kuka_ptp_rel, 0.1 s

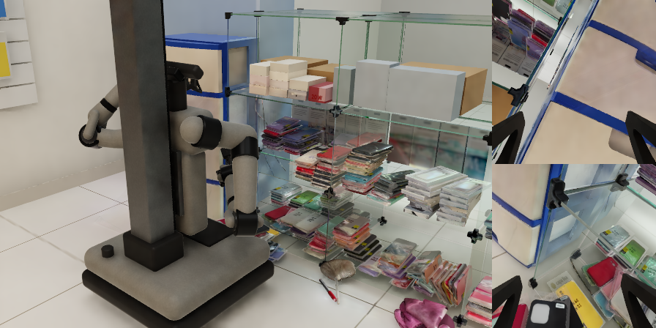R joints 20 34 -51 -146 -26 40 -3, 350 72 324, 74 57 -37, 67 -68 31, 88. L joints 43 71 125 -141 29 -37 -90, 283 244 637, 77 -1 -64, -31 86 -40, 90. Camera -1043 -1102 1031, 73 59 -34, 63 -78 0

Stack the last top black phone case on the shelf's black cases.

R: PTP_REL {A1 0.37, A2 0.87, A3 0.82, A4 0.37, A5 2.48, A6 -0.07, A7 0.27}
R: GRIP(90.0)
L: GRIP(89.4)
